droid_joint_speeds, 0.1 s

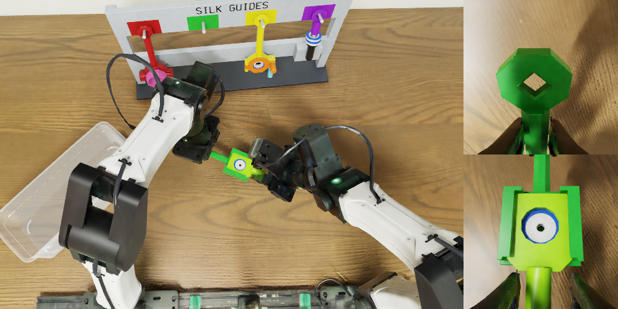R joints 27 85 39 -6 -25 -33, 280 -30 88, 30 63 -72, 91 -41 2, 34. L joints -22 111 84 -62 9 -88, 328 89 84, -5 -14 -99, 91 -41 1, 14. Camera 43 39 904, 32 -1 -95, -2 -100 0

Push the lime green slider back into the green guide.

[-0.04, -0.05, 0.00, -0.06, -0.03, -0.03, 0.62, 0.00, -0.02, -0.02, 0.02, -0.01, -0.04, 1.00]
